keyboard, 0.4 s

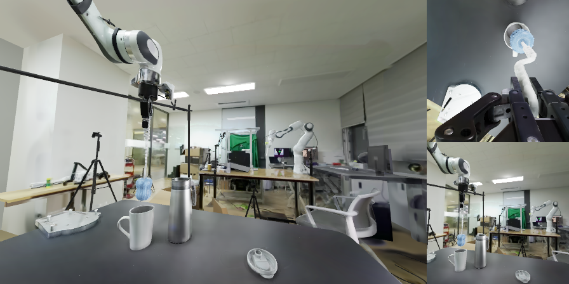R -281 -112 553, -5 100 3, 28 5 -96, 13. Camera 343, 0 -8 100, 100 -1 0

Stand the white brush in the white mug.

> a2 f48 w3 x13
